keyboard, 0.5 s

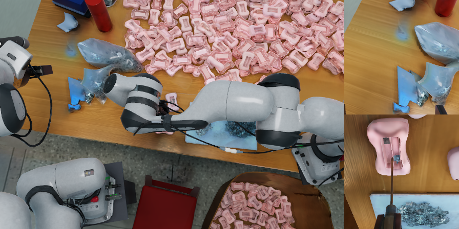R -7 1070 284, 52 84 -12, 16 5 99, 13. L -438 791 373, -9 88 47, 99 2 16, 90. Camera 1179, 0 96 28, 100 0 0

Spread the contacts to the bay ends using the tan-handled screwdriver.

R> d1 r27 w1 e1 x13
